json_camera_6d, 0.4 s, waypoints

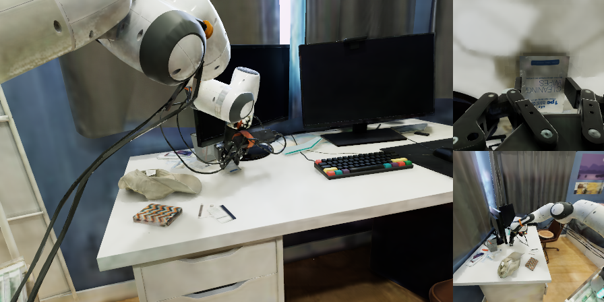R 11 47 1034, -14 81 57, -83 21 -51, 56. Camera 371, -8 -95 -29
{"arm": {"position": [0.011, 0.047, 1.034], "rotation": [0.532, 0.545, -0.648, -0.835, 0.211, -0.508], "gripper": 0.056}}

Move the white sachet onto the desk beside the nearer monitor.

{"arm": {"position": [0.015, 0.048, 1.038], "rotation": [0.530, 0.542, -0.653, -0.839, 0.218, -0.499], "gripper": 0.017}}
